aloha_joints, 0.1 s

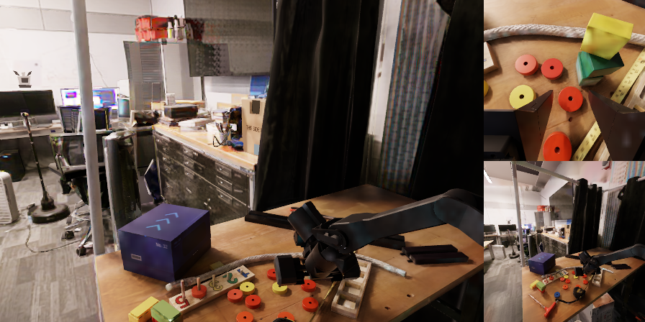R joints -4 97 62 -21 19 26, 412 -85 33, 51 -37 -78, -59 -81 -1, 46. Camera 51 462 506, 71 -65 -27, -68 -73 -2
[-0.070, 1.689, 1.085, -0.368, 0.336, 0.462, 0.54]

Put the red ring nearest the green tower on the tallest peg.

[-0.068, 1.702, 1.070, -0.346, 0.335, 0.467, 0.54]
